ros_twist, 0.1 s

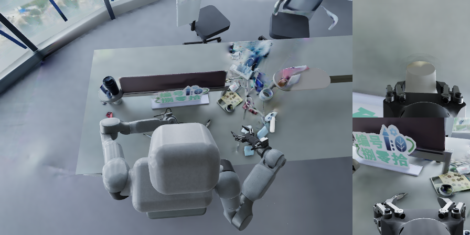R 300 -447 216, 75 33 -58, 39 -92 -1, 89. L 473 27 54, 42 7 -90, -21 98 -2, 64. Camera -27 -22 1292, 38 -2 -93, -7 -100 -1

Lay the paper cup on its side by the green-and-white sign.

right_twist: {linear: {x: 0.000, y: 0.000, z: 0.000}, angular: {x: 0.00, y: 0.00, z: 0.00}}
right_gripper: {position: 0.089}
left_twist: {linear: {x: 0.001, y: 0.005, z: -0.027}, angular: {x: -0.01, y: 0.03, z: 0.05}}
left_gripper: {position: 0.050}
